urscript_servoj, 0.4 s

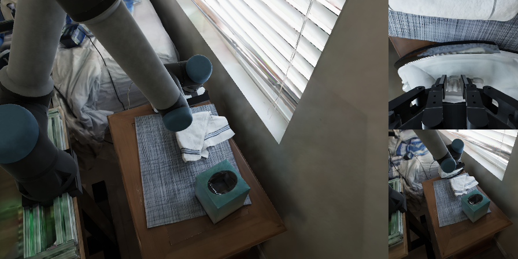R joints -186 -57 126 -155 -57 83, 481 225 78, -1 55 -83, -100 -1 0, 23. Camera 247 -465 788, 23 56 -79, 92 -38 0
servoj([-3.2377, -0.9960, 2.1978, -2.7053, -0.9891, 1.4465])
rq_move(186)

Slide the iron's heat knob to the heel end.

servoj([-3.2413, -1.0098, 2.2519, -2.7441, -0.9884, 1.4413])
rq_move(185)
